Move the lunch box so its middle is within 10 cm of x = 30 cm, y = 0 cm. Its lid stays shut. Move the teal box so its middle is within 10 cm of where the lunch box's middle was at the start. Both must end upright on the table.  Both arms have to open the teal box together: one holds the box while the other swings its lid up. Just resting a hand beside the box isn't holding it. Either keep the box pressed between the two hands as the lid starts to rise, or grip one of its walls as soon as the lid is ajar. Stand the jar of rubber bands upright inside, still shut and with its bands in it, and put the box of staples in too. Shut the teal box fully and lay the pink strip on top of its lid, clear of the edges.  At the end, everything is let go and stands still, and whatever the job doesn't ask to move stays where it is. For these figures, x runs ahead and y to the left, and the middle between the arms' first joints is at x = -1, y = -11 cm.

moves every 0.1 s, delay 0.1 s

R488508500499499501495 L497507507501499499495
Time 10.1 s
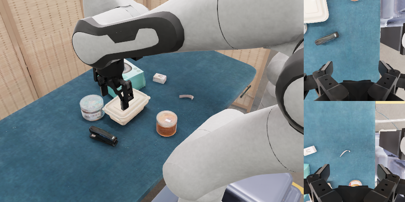C543 R563636483500600499571499430085e646550401 L475637393501600498571498429085e558549311

R476515499497499503495 L493515515503499498495
R457529498495498504489 L488527527505498496489
R443541496492497505492 L484539537507497493493
R432551496490497505486 L481549545508497491486
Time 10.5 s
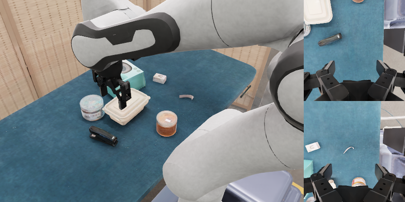C543 R556638484496600498572502431075e644548405 L473639397501600502572501430075e556548314

R427555497489496505492 L479555550508497490492
R424555499489496505485 L477557553508498489485
R421554501489496505491 L474556555508498490491
R420554502490496505485 L472555556508498490484
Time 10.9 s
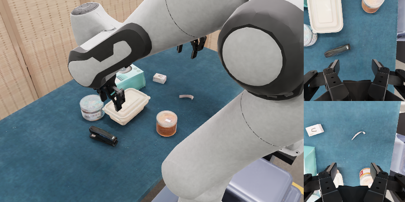C543 R537652482488599490574502433058e630542419 L469653410509599512574501433058e542543325

R419554503490496505492 L471555556508498491491
R421554503490495505486 L472553554508498491486
R423553504491495505492 L472551551507498492493
R433547504492496505491 L475543543506498494491
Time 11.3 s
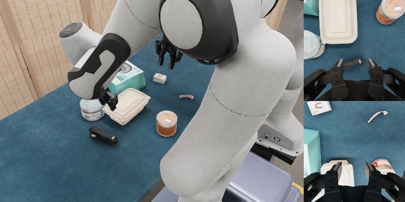C543 R516665481482596481576502435041e609542434 L463666424518596521577500436040e526542342

R443540504493497504500 L478536537505499496500
R461528503495498503500 L484524525503500498500
R475517503497498502500 L489515517
R484509502 L492508511
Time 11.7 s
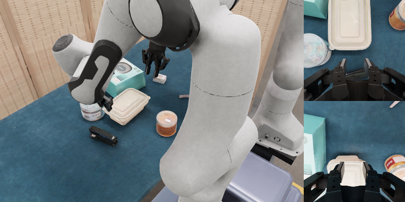C543 R503675482479594475577501437034e594547442 L459676433522594525578498437034e516545355

R490504501 L495504508
R492503500 L496503506
R493504499 L497503505
R495504499 L497504504
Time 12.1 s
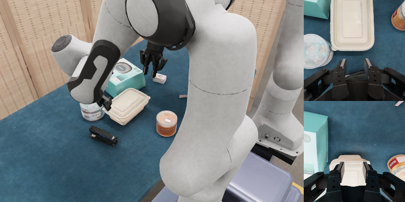C543 R501676483478594475578501437034e592548443 L458676434522594525578498437034e515546356

R496504500 L498504503
R498503500 L498503502
hold
hold
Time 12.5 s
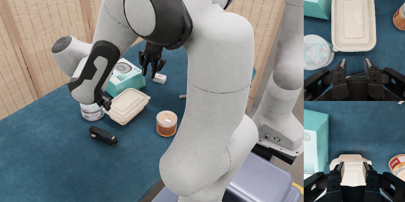C543 R499677482478594474578501438034e591549444 L457677435522594526577499437034e514546357

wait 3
L501499499
L501499499
L501499499
L501499499
L501499499
R497517496 L501518500
R493536492 L501536502500499499500
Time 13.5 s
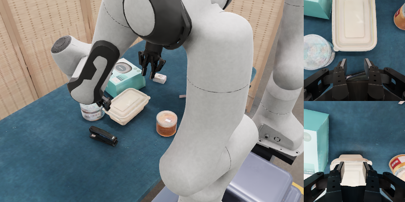C543 R499677482478594474578501438034e590549445 L457678435522594526577499437034e514547359

R492551491 L503551504
R492561492 L505560505
R493559494 L507557508
R492552496 L506551510
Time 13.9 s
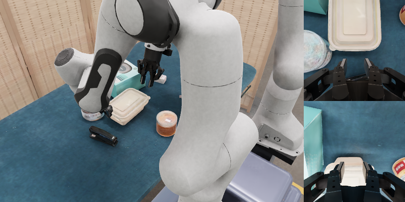C543 R498688479478594472578500438034e584553447 L458689435523594527578499438034e510550364

R490539497 L504538513
R488529498 L502528513
R488519498 L502518514
R488513497 L503511514
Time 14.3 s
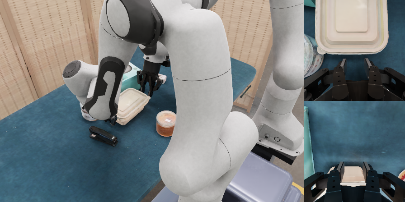C543 R496700476479594472578499438034e578557450 L460700437523594525578498438034e506555372

R488509497 L504506514
R489506497 L504504513
R491505498 L503503511
R493505500 L502503508
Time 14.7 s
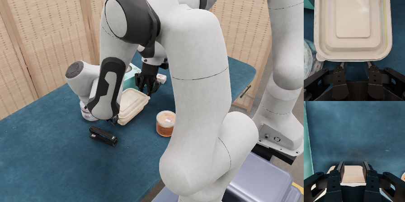C543 R494701475478594472579500438034e576559451 L461702439523594526578498437034e505556373

R494505499 L502503508
R494505499 L502503508
R494505499 L502503508
R494505499 L503503508
R494505498 L503503507
R495504498 L503502506
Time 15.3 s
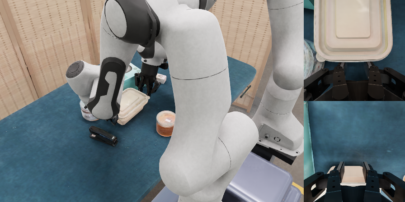C543 R494701475478594473578501438034e575559451 L461702440522594526578499437034e505556374

R496503497 L503501505
R497501497 L503500504
R497500497 L503499503
R498499497 L503499503
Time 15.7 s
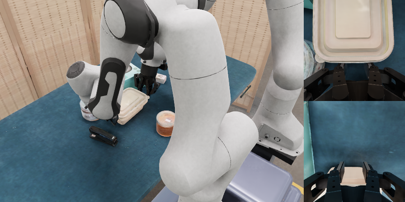C543 R493703476478594474578501438034e575560451 L461703441522594526578499437034e504557375

R498499497 L503499503
R498499497 L504499503
R498499497 L504499502
R499499497 L504499502
R499499497 L504499502
R499499497 L504499502
R499499497 L504499502
R499498497 L504498502
R499497497 L504497502
R499492497 L504492502
R499487497 L504487502
R499477496 L504477502
R500468495 L505467501
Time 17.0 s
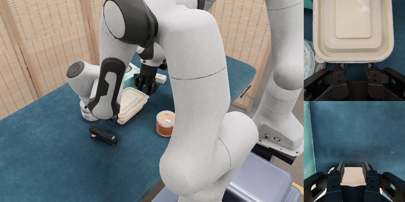C543 R493702476477594474578502437034e575560451 L460703441522594526578499437034e504556374

R501454494 L506454500
R503444492 L508444498
R505438490498498498500 L510438496
R507437488498498498500 L513437495
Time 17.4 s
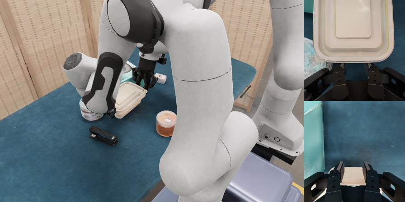C543 R491694478476594476577503437034e578556449 L458694443520594527578501438034e507553370

R511453483498499498500 L517453489
R514470478 L520470484499502498500
R520485465498502497500 L523485474498504497500
R525493455499504497500 L525493466498506497500
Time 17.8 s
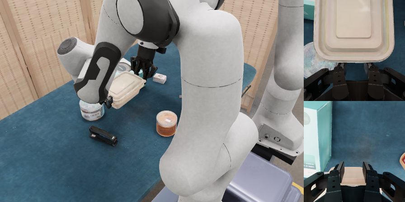C543 R490681477475594475577503437034e585552445 L457682442520594528578502438034e512549363

R529494442499506497500 L526494456498509497500
R530492433500508499500 L526492449499511498500
R533489424499510500500 L527490442499513498500
R535488418500511500500 L530488438500514498500
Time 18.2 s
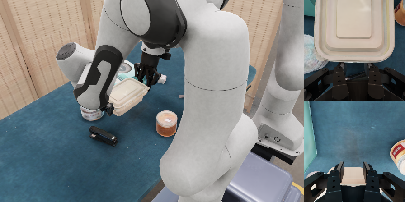C543 R495683465476594476573501432034e588549440 L459683432522594525574500433034e514547359

R538488415500512500500 L533488436500515497500
R539488414500512500500 L535488435501515497500
R540488415501512501500 L536489436501515497500
R539488418501511501500 L537489437501515497500
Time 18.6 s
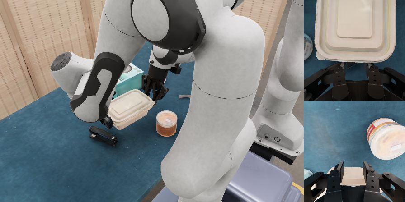C543 R501683442474594478563499422034e596545431 L461683415524595521566500425034e517544350

R536488424501510501500 L537490441501515497500
R533489430501509501500 L538491445501515497500
R527489442501508502500 L537492451501513496500
R522489453502507502500 L537493456501512496500
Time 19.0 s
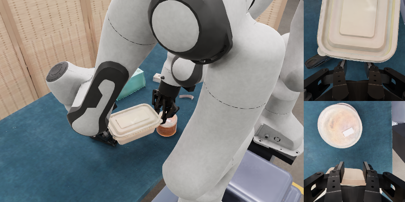C543 R510682418473594481554498416034e603543423 L464681399526595518557500418034e522542342

R515504468502506502500 L534510465501510496500
R510519480502504503500 L532526471501508496500
R505532494502503503500 L530540479500506496500
R500543502503500502500 L525549485500504497500
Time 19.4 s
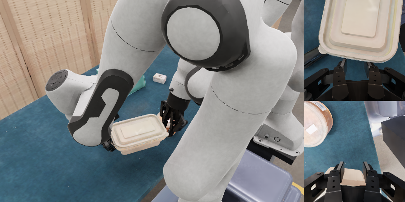C543 R516685405471594482548498412034e603543419 L467683391528595517550501414034e524542339

R494537508503499501500 L519543489499503497500
R489529510503498500500 L515534491499503498500
R487523510502498500500 L512527491499503498500
R487519510502498501500 L510522493500502498500
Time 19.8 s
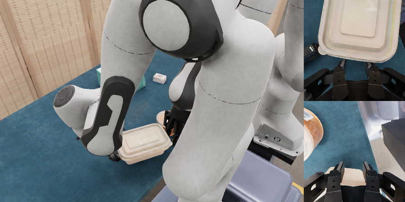C543 R518695403471594483547498412034e590547419 L471694389529594516549500413034e518543346

R487516510502498502500 L510520495
R487514511502498503500 L510520495
R487512510503498503500 L509519495500503498500
R488511509503497503500 L509517495500503498500
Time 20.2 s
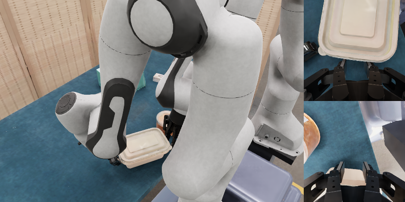C543 R518701404471594483546498411034e583551419 L471699389529594517550500413034e514545350

R489506508502497502500 L509513495500503499500
R490502507501497502500 L509509495
R490499508501498502500 L509505496
R491497508501498502500 L510503496
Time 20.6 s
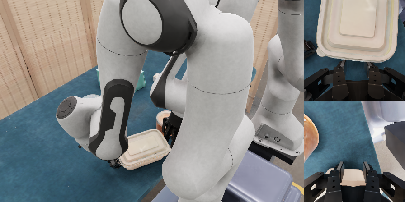C543 R517703404472595484546499411034e579553418 L471702388529594516549500413034e511546353

R492497509501498502500 L510502496
R492497509501498502500 L510502496
R492497508501498502500 L510502496
R493497506 L510501496
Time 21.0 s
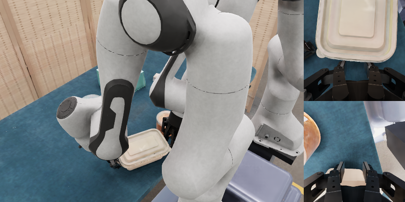C543 R517703405471594484547500412034e579553418 L471703388530594516548500412034e511546354

R494497503 L508500496
R496498499 L506499497
R497498497 L504499499
R498498497 L504499499
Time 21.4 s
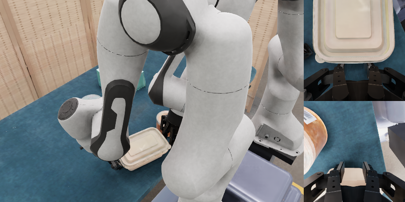C543 R516703407471594485548501412034e579553419 L472703388530594516547499412034e511546354

R498498497 L504498499
R498498497 L504498499
R498498497 L504498499
R498498497 L504498499
R498498497 L504498499
R498498497 L504498499
R498498497 L504498499
R498498497 L504498499
R503498500 L499498496
R509498503 L493498493
R514497506 L488497490
R520496509 L483496488
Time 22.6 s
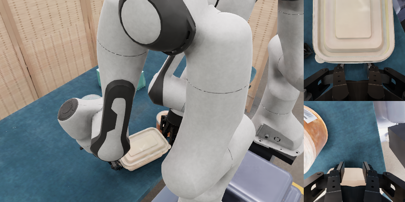C543 R515703407470594485549501413034e579553419 L472703387530594516548499412034e511546354

R526490512 L480490488
R533484514 L478484488
R535469513 L477468490
R534455512 L477453492
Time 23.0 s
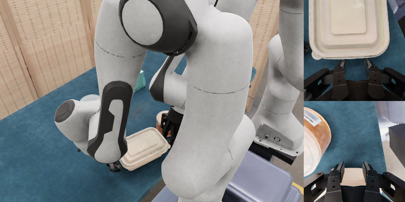C543 R516701409469594484549502413034e582551419 L471702385531594515546499411034e511546352

R531445510e599467500 L479443494
R532439510e613470498 L482439495500497501500
R530438521500503499500e619477497 L483437504500497501500
R529438534500504498500e618484494 L483438511499497501500
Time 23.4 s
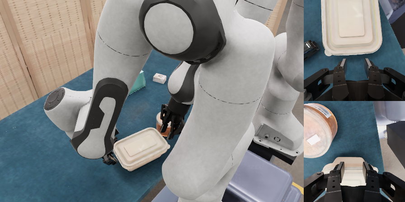C543 R516689409469593483551501414034e597545420 L468690385532593516545499411034e518543343

R524453554501503498500e591491497 L480450526497495503500
R519470568501502498500 L477463538495494505500
R514489573 L476478547494494506500
R508503571499500496500 L476489552493495505500
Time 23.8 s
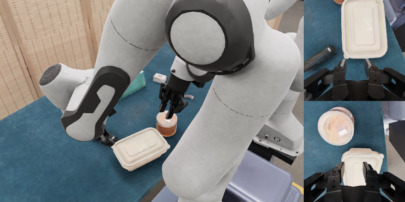C543 R515673422467593483552503414034e618541420 L466677395530594518548501412034e526542337

R503509568499498496500 L473495555493495505505
R497510564498497497500 L469500557493494506505
R492511562498497497506 L465502559494493506505
R490512560498497496506 L464503560494493507500
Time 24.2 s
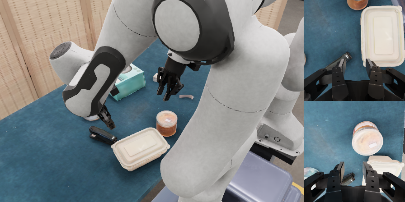C543 R513671443466593483553504415036e616541424 L465674411526596514549499413039e523542343

R489513559498497496505 L463503561495493507500
R488513559497497496500 L463502562495493507500
R487513558497497497500 L462502562495493507500
R487513558497497497500 L461502562494493507500
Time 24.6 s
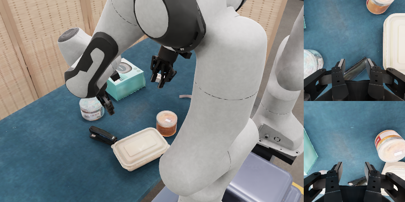C543 R507671463466593483555505417041e608542430 L463674429522597512552498415040e518545353

R486513558497497497500 L460501562494494508500
R486513557496497496500 L459501562495494508500
R485513557496497496500 L459501562495494507506
R484513557496497497500 L460500562495493507506
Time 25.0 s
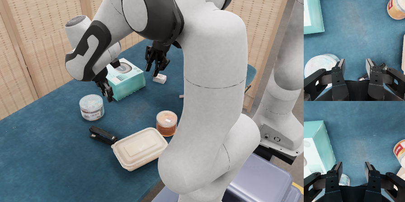C543 R503671480467593482557505418041e600544437 L460674445518598510555498416040e514548363

R483513557496496497506 L460500562494493507505
R483512557496496497506 L460499562494493506500
R482512557496496497505 L460499561494494506500
R481511557496497497500 L459498561494494507500
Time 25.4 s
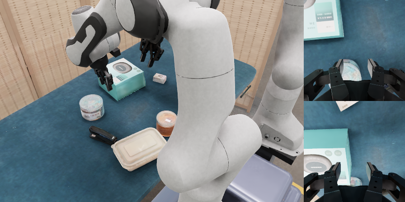C543 R497671502467592480560504420047e590550448 L456675466512599507558499419047e510555376

R482511553496497498500 L459498556494494507500
R483511549497497498500 L459498552495493507500
R486511539497497497500 L460498543495494506500
R489510530497497497500 L460497534496494506500
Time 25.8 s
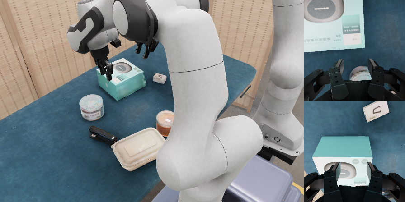C543 R491672519467592479562505422048e583557457 L454675483509599505560499420047e507564386

R493509515496498497500 L462496520496495505500
R497508505496499497500 L464495510497495505500
R501507497497500497500 L466494502497495504500
R504506494497500497500 L468493497497495504500
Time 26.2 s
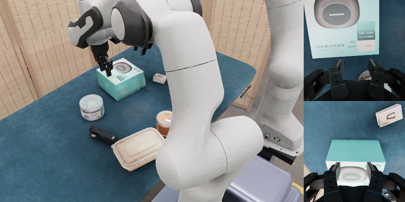C543 R488673527468592478564504423048e580561462 L453676491508600504561498420047e505569392

R505506493497500497500 L469493496497496504500
R506505492497500497500 L470492495498496504500
R505505494498500498500 L473493497499496504500
R504503496 L481494499499497503500
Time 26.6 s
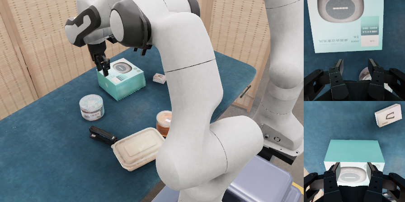C543 R488674526469592476565502424048e579562462 L448676490506600502562498422047e504571392

R503502498 L491497500
R502501498 L499499502
R502500498 L503501502
L504501502
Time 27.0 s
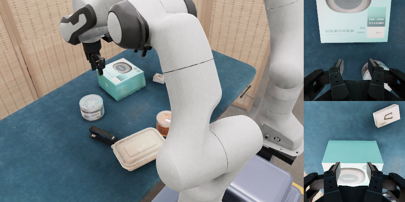C543 R489674525470592476565501424048e579562462 L444674490504600501564499423047e503572392

L504500501
L503499500
hold
hold
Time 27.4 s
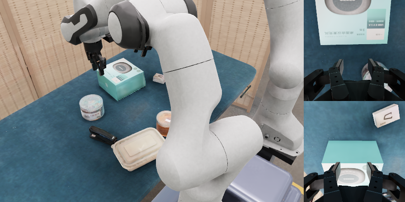C543 R489674525470592476564501423048e579562462 L445675490504600501564499423047e503572393

hold
hold
hold
R500498500
R500498500
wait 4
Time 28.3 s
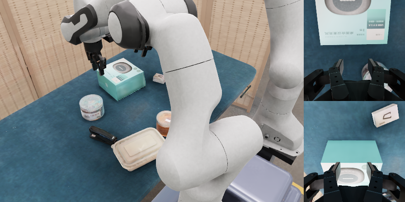C543 R489674525470592476564501423048e579562462 L445675490504600501564499423047e503572393

hold
hold
hold
L501501499
hold
